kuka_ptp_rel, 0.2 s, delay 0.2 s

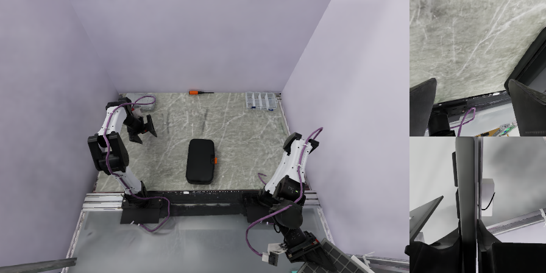R joints 150 40 44 -18 -56 102, -249 -348 339, -88 -45 -14, 29 -30 -91, 9. L joints 10 100 82 -69 21 -7, 303 293 127, 11 -34 -93, 25 -90 36, 88. Camera -187 13 955, 51 -2 -86, -2 -100 2

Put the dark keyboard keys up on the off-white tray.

R: PTP_REL {A1 -0.13, A2 0.33, A3 -0.23, A4 0.29, A5 -0.11, A6 -0.06}
R: GRIP(0.2)
L: GRIP(88.1)
